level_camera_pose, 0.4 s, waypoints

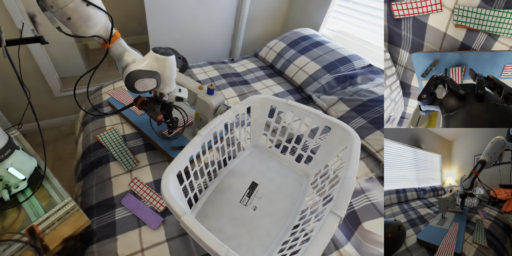R -105 615 623, -6 100 0, -71 -4 71, 66. Camera 732, 1 70 71, 100 -2 0
R474654406494600500429496571066

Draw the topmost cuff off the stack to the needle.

R476660408492600498424496565066
